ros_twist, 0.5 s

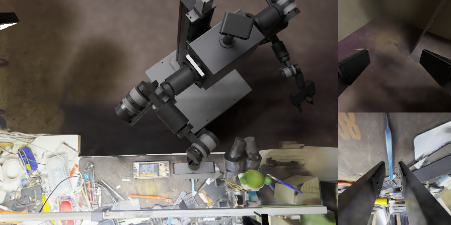R 451 -467 48, 29 -12 -95, 56 83 7, 20. L 578 396 -436, 76 -1 -65, -2 -100 -1, 86. Base. Head -52 25. Camera 329 -507 1181, -15 11 -98, 60 80 0

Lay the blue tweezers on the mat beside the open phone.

right_twist: {linear: {x: -0.009, y: 0.001, z: -0.043}, angular: {x: 0.02, y: 0.03, z: -0.03}}
right_gripper: {position: 0.020}
left_twist: {linear: {x: 0.000, y: 0.000, z: 0.000}, angular: {x: 0.00, y: 0.00, z: 0.00}}
left_gripper: {position: 0.086}
cmd_vel: {linear: {x: 0.000, y: 0.000}, angular: {z: 0.000}}
head: {pan: 0.00, tilt: 0.00}
